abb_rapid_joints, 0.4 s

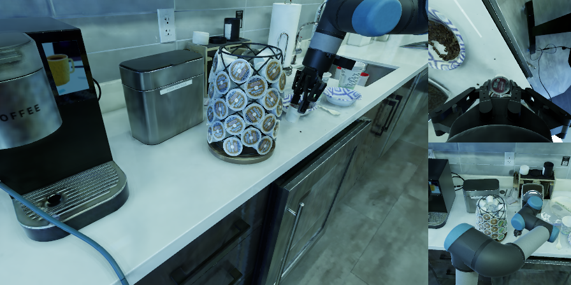R joints -197 -78 105 -114 -76 92, 561 32 106, 2 25 -97, -95 32 6, 45. Camera 72 569 402, 74 -39 -54, -45 -89 2
MoveAbsJ [-196.9,-77.6,104.8,-114.3,-75.9,91.6], vmax, fine, tool0;
g_MoveTo 45.1;

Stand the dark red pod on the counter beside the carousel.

MoveAbsJ [-194.4,-76.2,105.7,-117.9,-81.8,94.4], vmax, fine, tool0;
g_MoveTo 5.3;
